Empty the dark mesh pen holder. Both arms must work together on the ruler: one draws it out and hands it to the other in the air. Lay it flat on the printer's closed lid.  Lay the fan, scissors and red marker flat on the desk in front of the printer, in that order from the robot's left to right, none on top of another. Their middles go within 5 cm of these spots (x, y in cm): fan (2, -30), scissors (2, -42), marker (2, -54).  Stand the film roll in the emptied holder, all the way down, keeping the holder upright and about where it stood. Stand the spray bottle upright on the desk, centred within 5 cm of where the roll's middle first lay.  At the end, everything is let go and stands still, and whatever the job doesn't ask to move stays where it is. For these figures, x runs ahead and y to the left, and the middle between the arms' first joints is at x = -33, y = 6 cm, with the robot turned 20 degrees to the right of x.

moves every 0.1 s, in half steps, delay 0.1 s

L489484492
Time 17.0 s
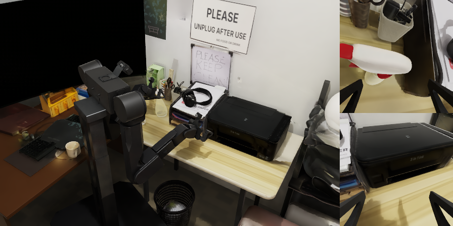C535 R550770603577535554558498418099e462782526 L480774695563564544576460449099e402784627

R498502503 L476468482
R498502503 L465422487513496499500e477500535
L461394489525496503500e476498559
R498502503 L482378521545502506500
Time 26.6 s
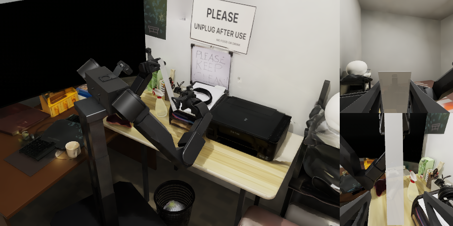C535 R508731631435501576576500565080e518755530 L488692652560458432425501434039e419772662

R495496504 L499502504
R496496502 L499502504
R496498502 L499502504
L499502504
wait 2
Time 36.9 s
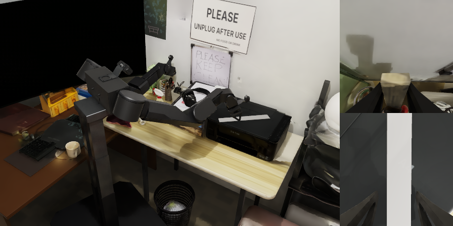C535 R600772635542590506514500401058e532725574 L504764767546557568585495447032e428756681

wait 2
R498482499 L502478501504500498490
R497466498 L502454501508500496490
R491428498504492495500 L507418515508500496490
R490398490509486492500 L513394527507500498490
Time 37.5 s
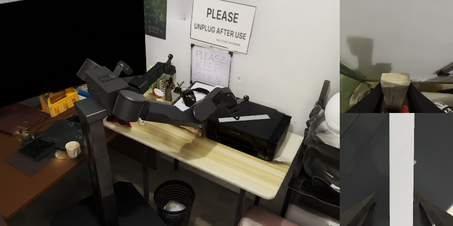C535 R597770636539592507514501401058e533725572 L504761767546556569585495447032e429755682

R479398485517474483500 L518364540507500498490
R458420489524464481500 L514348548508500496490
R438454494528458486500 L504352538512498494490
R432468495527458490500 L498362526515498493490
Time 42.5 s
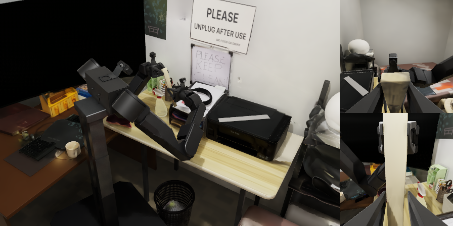C535 R497726644428497569569501573030e521754544 L492703647569484429428498430032e413771669

R502502494500500500473
R504502495500502500475
R502502497498502499477
R500502497498500499477
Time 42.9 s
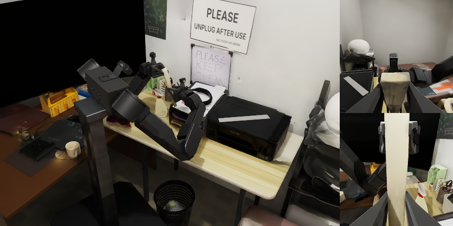C535 R496726643427497569569501573024e521754544 L492704648569484429428498430032e413771669

R501500498500500500477
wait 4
L499500502500500500530
L499500502500500500530
L499500502500498500526
L499500502500498500507
R517502483 L483504520
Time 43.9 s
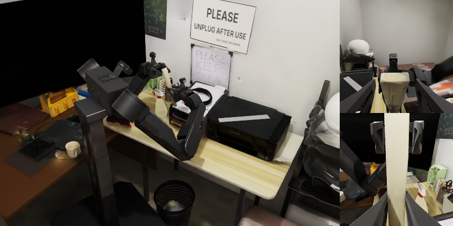C535 R496726643427497569569501573024e521754543 L492703648569483429428498431060e413771669

R535504466498502499490 L467510535
R570526445482518497490 L461528580502484514500
R593540432469532495490 L461546620504468525500
R594546423463538493490 L474548633505458531500
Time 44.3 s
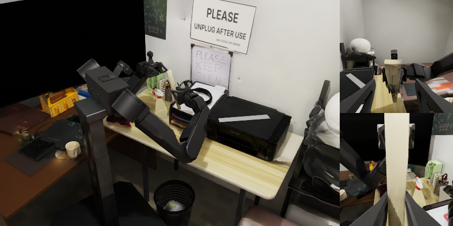C535 R506728636432503574574506567024e523750534 L487705656572485432431495428060e406770672

R577540425463536493490 L491550627503454537500
R569540429463536493490 L498550625502452538500e434476536
R569542429463536493490 L494550627503452537500e437472538
R569548434462538492490 L492554626504452538500
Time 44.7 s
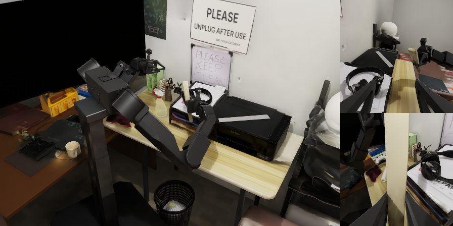C535 R524738622456528586590520540024e523742512 L486714680591506458459483410060e394767678

R564552440460538490490 L494550622503452537500
R551560448462536492490 L493550614503454537500
R544566458462536492490 L493546611503454537500e472464539
R528578469460534493490 L496542606504454535500e481460543
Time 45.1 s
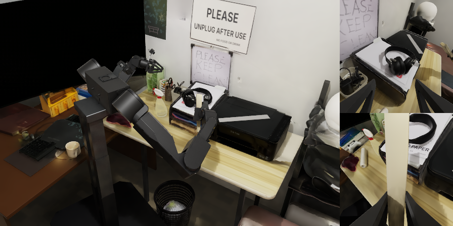C535 R537749612480551584597523509024e520736500 L486725700595529486492478403060e388764682

R518586476460534493490 L497546599507456538500
R502600487462534494490 L502548591502456534500
R491606498462532497490 L502550588501456536500
R479612515464530498490 L504550585501458536500e522460538
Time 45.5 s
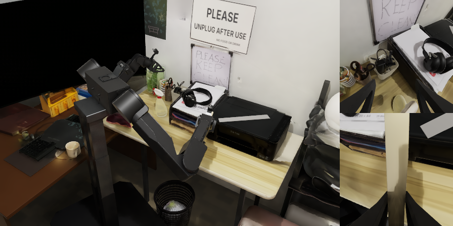C535 R548770603511578562594513467024e518738499 L486736723581554522536484408060e388758688

R475616524467530498490e482580571 L506552584501458536500e526456542
R476620519474524501490e474576563 L501566593503456540500
R484628515482518504490 L505574598501456536500
R496604502485512504490 L518588587500468527510
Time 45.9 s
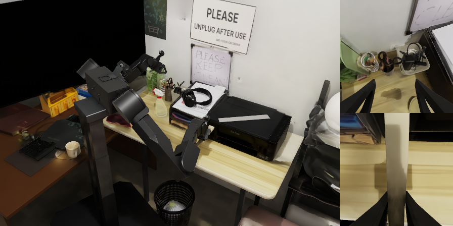C535 R546791605524588540585501447024e516749509 L486747740555570546566498425060e396752694

R497576500492506504490 L529600571496478519510
R499538504 L520586550495486514510
R496520502 L514562535497494508505
R494510505 L503524522
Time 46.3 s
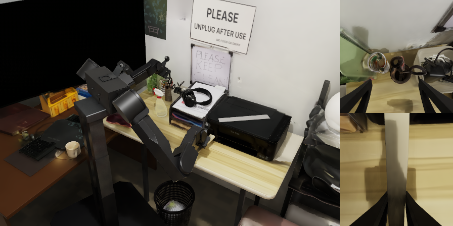C535 R546803604524590535582500443024e514753512 L491764752541576551575505434072e404750695

R494508508 L500506510
R494508508 L502496504
R494508508 L502494504
R494508505 L502494504
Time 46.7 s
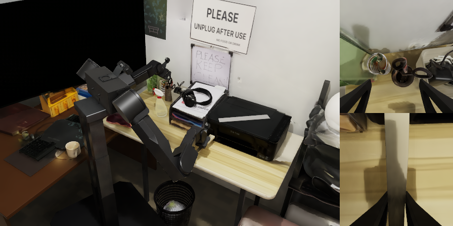C535 R546803604524590535582500443024e513754513 L491766754539576551575505434073e405750695

R497506500 L500496503
hold
hold
hold
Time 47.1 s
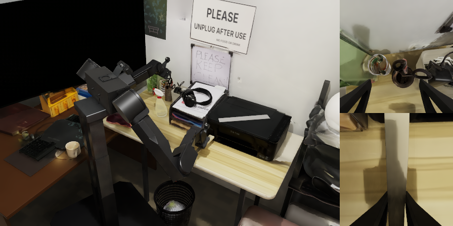C535 R546804605524591535583500444024e513754513 L491765754539576551575505434073e405750695

hold
R499512502 L512512511501502496500
R499526502 L523526519504506491500
R497536498 L533546529501506488487
R498538496 L537560534498506489487
R501524496 L526554532496502495487
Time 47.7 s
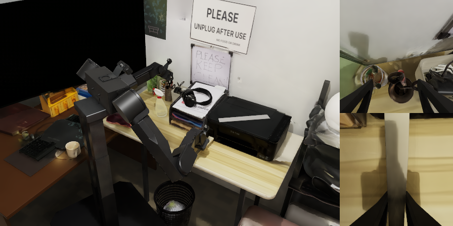C535 R545809605524590536583500444024e512755514 L498770758548570553571504430063e407749695

R501512498 L513544527494498501495
R501502498500500500522 L504524515496498499490
R501500498500500500522 L502510504496500499493
R500500500500500500520 L500502497498500499489
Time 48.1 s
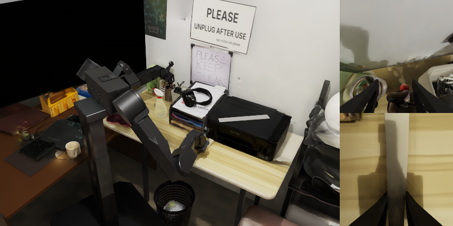C535 R545811605524591535583500444025e512756514 L500777763548570552572503430050e412747695

L498498499498500499492
L500498497498500499486
L500498497498500499490
L500498497498500499466
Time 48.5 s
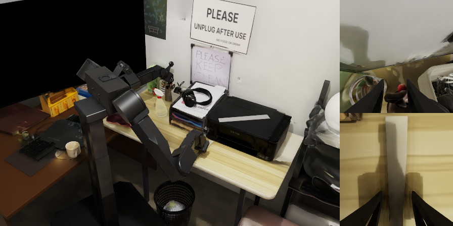C535 R545811605524591535583500444045e512756514 L500777763548571552572502430033e412747695

L500498497498500499469
L500498497500500497470
L498498499501500498470
hold
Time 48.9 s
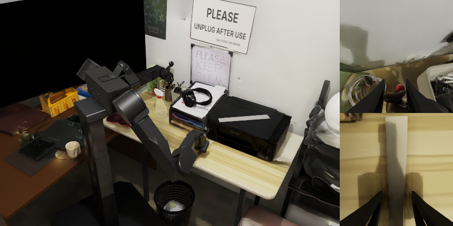C535 R545811605524591535583500444045e512756514 L501776763549570552571502430031e412747695

L497502500
L494504501
L496504499
L497502500
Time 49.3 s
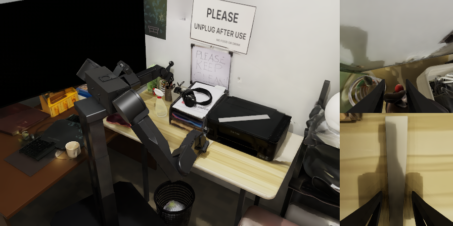C535 R545811605524591535583500444045e512756514 L501776762549570552571502430031e412747695

hold
hold
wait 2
R500488500 L500476503501500496490
R500476497 L500452503504500491490
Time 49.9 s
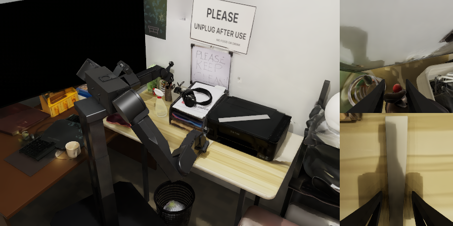C535 R545811605524591535583500444045e512756514 L501776762549570551571501430031e412748695

R500444500 L510416503506500492490
R497416500505496496500 L513396509
R504390505515492493500 L517368520
R508380499519490494500 L520342527506500495490
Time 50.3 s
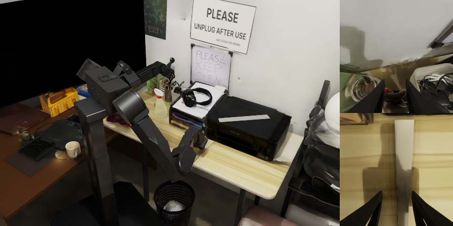C535 R542806605522591534583501445045e512756514 L503769760550570550571500429031e412747696

R506380499525486493500 L518338526506500495490
R499382504529480494500 L514346525507498498490
R496384502530480493500 L509352504506506495490
R497386500530480493500e498470459 L503354490505514494490
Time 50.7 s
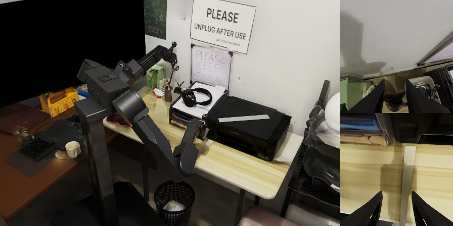C535 R541786606518585550588509454045e514749507 L507740763552569550571498429031e418735702

R492386501531478495500e497474463 L477386451502530487490
R492390501532480496500 L458410419503544482490
R487398501532480494500 L438440402505548484490
R483402503530480493500 L436462398502548484490
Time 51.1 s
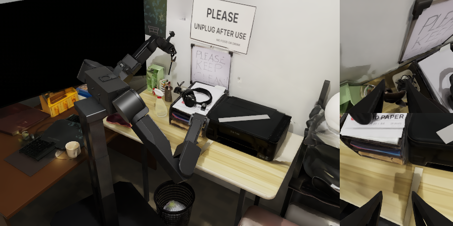C535 R539763609508569572595517473045e514745500 L504717748570565532548492412031e413732705

R471412509531478495505 L445460393501548481490
R469416512532478494504 L448458395503546482490e421504506
R462424514531478495500 L456464391503548482490e423492510
R457430518531478495500 L456478398508548489490
